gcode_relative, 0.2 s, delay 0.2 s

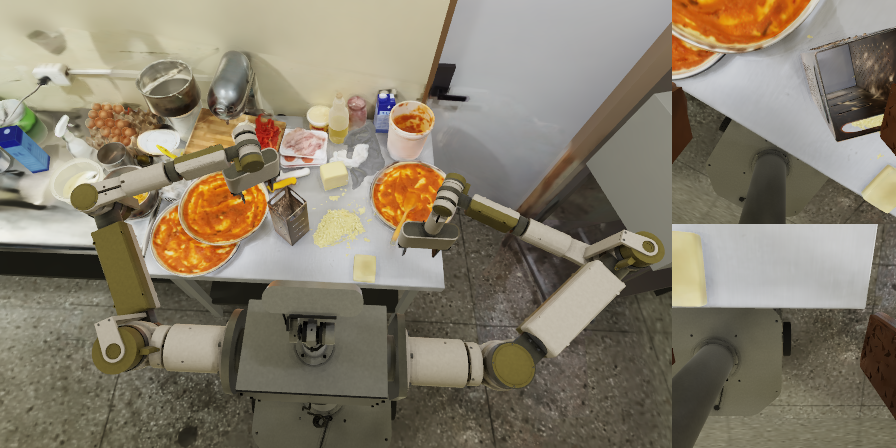R 357 -278 241, 6 -1 -100, -1 -100 1, 84. L 483 221 336, 10 9 -99, 55 -83 -2, 84. Camera -124 -37 1326, 46 1 -89, 5 -100 1

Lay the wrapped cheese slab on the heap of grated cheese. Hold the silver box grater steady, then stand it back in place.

T1 G91 G1 X10.5 Y38.0 Z-42.4 A0.2 B-0.8 C-0.2 S84.0
T2 G91 G1 X6.2 Y-18.0 Z-22.5 A0.5 B-1.4 C5.8 S84.0
